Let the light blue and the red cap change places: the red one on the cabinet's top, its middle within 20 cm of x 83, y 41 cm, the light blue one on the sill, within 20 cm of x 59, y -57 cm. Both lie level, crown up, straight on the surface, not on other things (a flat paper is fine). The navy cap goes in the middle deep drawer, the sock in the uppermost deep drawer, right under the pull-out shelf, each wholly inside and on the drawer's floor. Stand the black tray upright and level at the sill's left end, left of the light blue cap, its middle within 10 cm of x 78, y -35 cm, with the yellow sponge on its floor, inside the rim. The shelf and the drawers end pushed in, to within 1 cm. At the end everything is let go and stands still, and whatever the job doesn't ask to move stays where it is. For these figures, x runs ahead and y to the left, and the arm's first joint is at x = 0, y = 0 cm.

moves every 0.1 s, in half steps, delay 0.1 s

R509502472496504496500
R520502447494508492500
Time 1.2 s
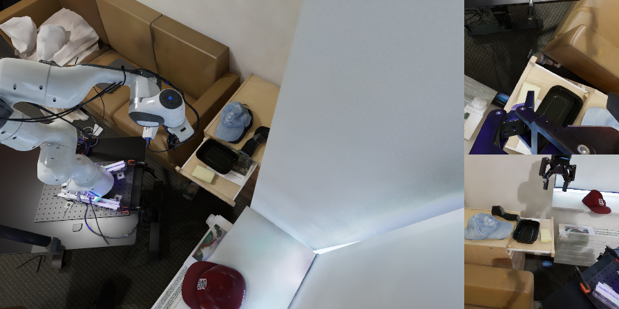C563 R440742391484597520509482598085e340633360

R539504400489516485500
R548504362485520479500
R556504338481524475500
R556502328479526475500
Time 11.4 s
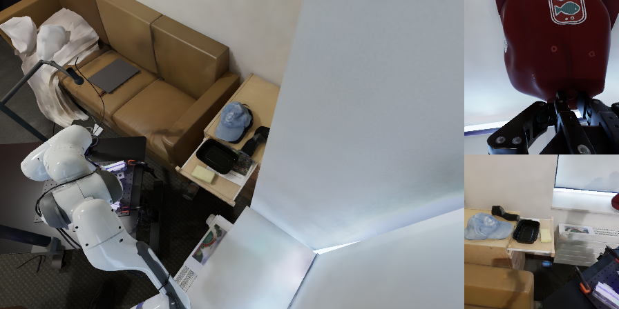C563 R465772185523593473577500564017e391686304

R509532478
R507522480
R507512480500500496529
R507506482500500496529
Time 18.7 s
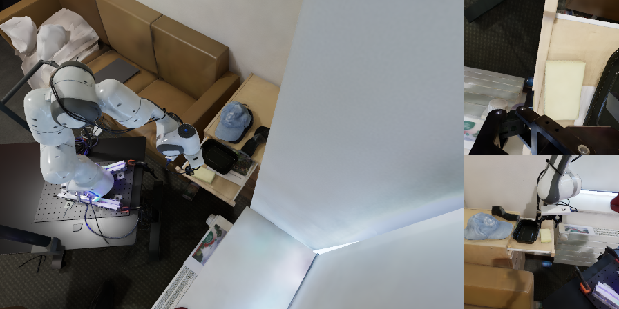C563 R457804382501600500542500591085e385649372

hold
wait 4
R494526500
R492556502
R492580504
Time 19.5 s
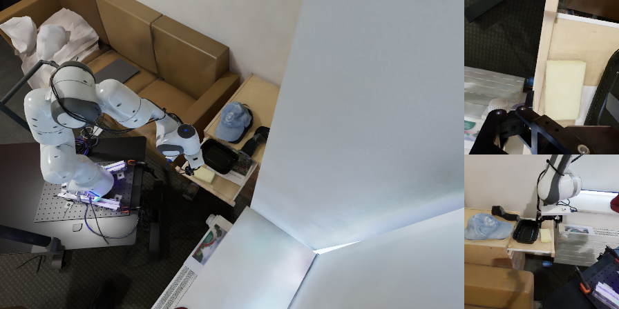C563 R457804382501600500542500591085e386650373

R492598506
R498598506
R506592506
R514574507
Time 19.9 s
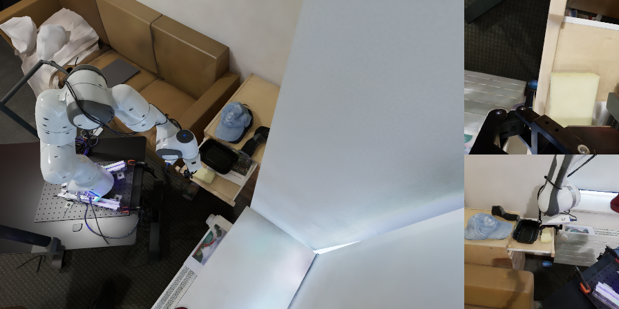C563 R454818381501600499542501591085e393657375

R518558507
R518540507
R518528507
R516518507504498502460
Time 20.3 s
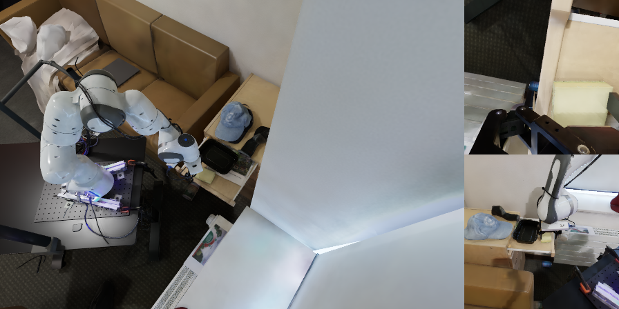C563 R454824381501600498542501591085e397662377

R516512507504498502460
R514510507504498502460
R510510506504498502460
R508508506504498502460
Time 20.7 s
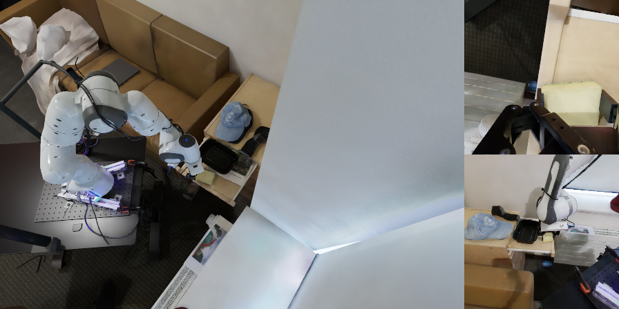C563 R455825381501600498543501590061e398662377

R508508506504498502460
R508482506504498502460
R504456504502498502460
R502430504
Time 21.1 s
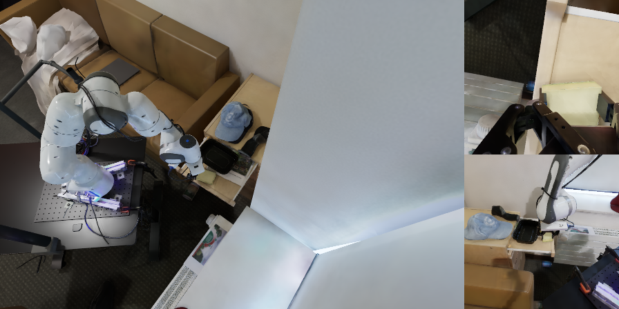C563 R456824382501600500542500591058e398662375

R496406504
R492404500
R486412495
R478436493
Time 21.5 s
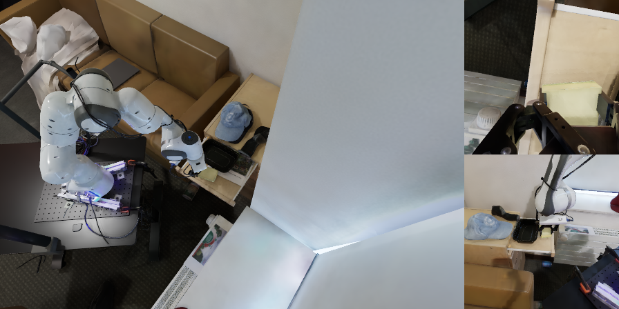C563 R459816383501600501542499591058e394658374

R472460493
R472476493
R474482491
R476484491
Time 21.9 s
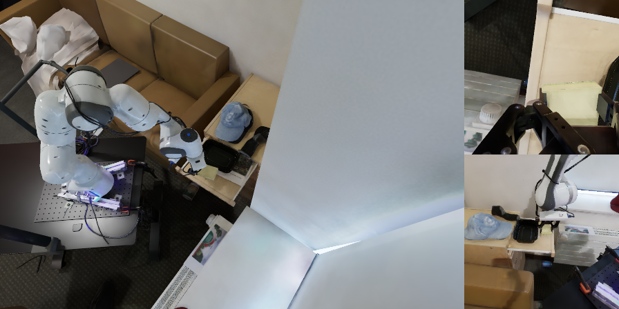C563 R459812383501600502542498591058e391654374

R480482491
R482482493
R488484497
R492490498
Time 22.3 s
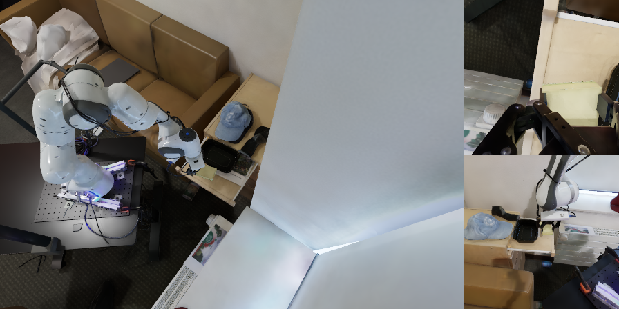C563 R456810382500600500541500591058e389653374

R496496500
hold
R502504500
R504506500
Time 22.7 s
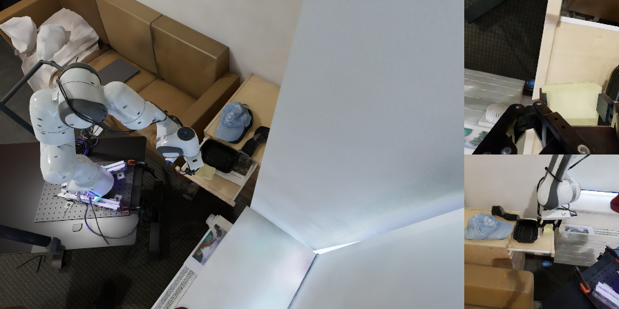C563 R455809382500600500541500591058e388652374

R504504500
R504504500
R504504500
R504504500
R504504500
R504504500
R521504525500502500490
R540502548500504500490
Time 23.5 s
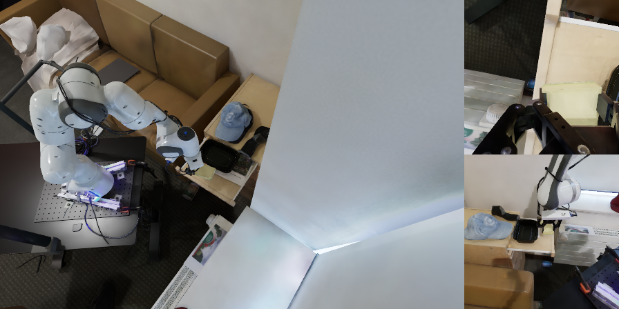C563 R456809382500600500542500591058e388652375

R564500581500508500490
R581500604500508500490
R591504612500510500490
R595506613500510500490
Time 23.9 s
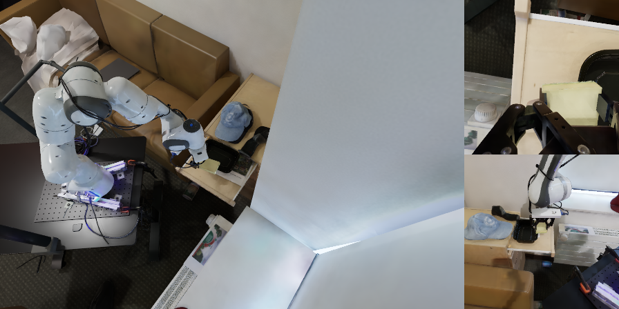C563 R464807396501600501545499589058e389655379

R586520594498510500490
R576530578498508502490
R558552553498506502490
R544570534
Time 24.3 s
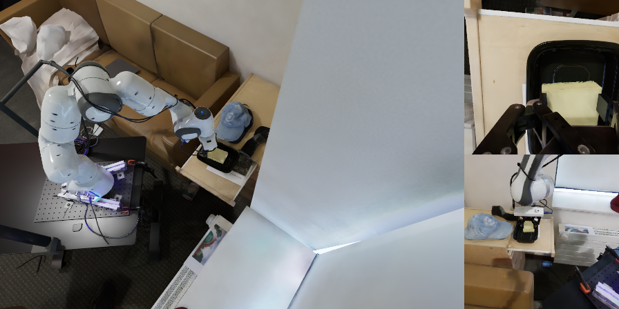C563 R473808408501600500549499587058e393660384

R529582517
R520586509
R518572509
R518558511
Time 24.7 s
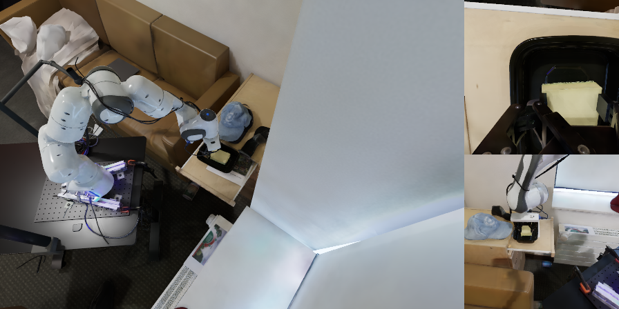C563 R475818409499600498549502587058e398668388

R517538515
R517526515
R515516517504502496519
R513510517506502496519
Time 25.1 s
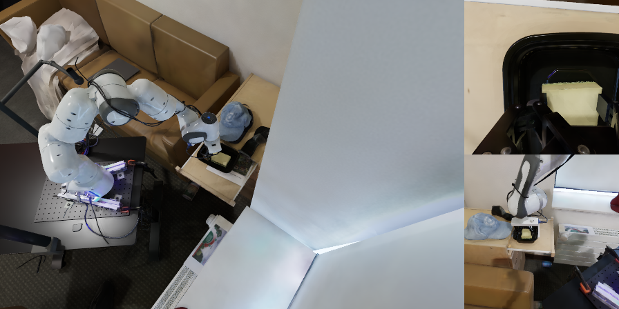C563 R476823409499600498549503587058e400672389

R511510515506502496519
R511510515506502498513
R509508514
R509508514
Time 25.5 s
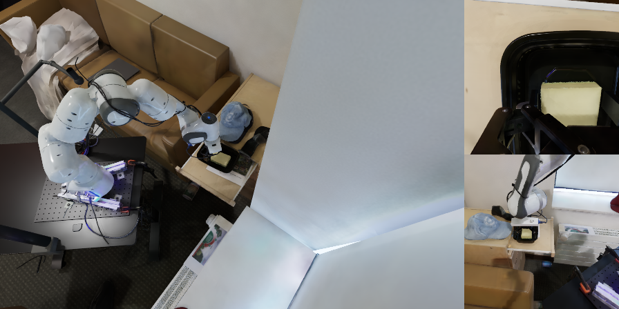C563 R476823409500600498549502587077e401673389

R509508512
R508506508
R504504504
hold
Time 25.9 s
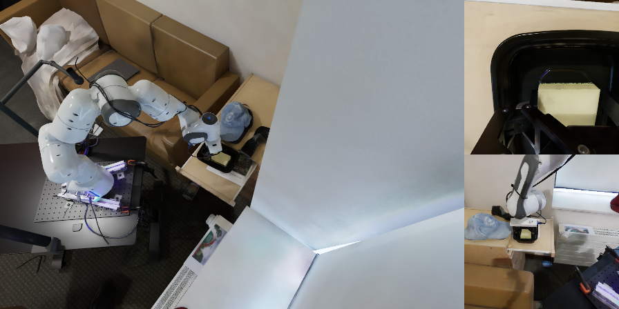C563 R477824411500600500551500586077e401674389

hold
hold
hold
R498470500
